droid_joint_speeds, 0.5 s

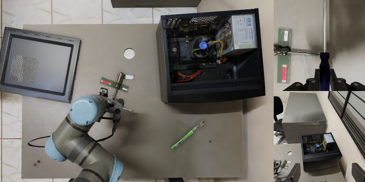R joints 68 -148 109 -104 -83 -13, 265 -239 676, 79 -19 -57, -16 -98 11, 88. L joints 52 -57 109 -142 -88 66, 538 70 62, -1 0 -100, -97 23 1, 20. Camera 575 -70 842, 2 0 -100, -1 -100 0

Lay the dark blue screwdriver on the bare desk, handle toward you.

[0.00, 0.00, 0.00, 0.00, 0.00, 0.00, 0.00, -0.16, -0.22, 0.40, -0.13, -0.02, -1.65, 0.89]
